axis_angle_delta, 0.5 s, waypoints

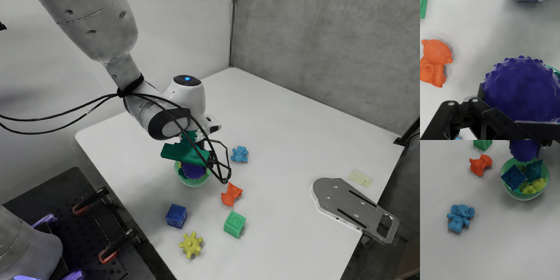R 487 -44 130, 1 1 -100, -49 87 0, 79. Camera 191 -414 706, 52 52 -68, 71 -70 1

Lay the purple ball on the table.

position: -2.6 9.6 6.7; rotation: 0.01 1.00 0.04 1.0; gripper: 3.8
